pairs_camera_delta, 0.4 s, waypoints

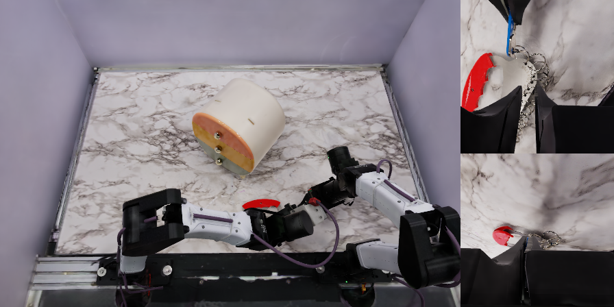R 220 156 976, -32 38 86, 38 89 -25, 3. L 154 202 944, 49 -6 87, 48 85 -21, 17. Camera 965, 0 -49 -87

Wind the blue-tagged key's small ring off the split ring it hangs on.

R: position x=+1 y=+12 z=-3 rotation rx=-1.6 ry=-0.2 rz=-0.4 grip=-3 | L: position x=+2 y=-3 z=+4 rotation rx=+0.0 ry=-0.8 rz=-0.8 grip=+1
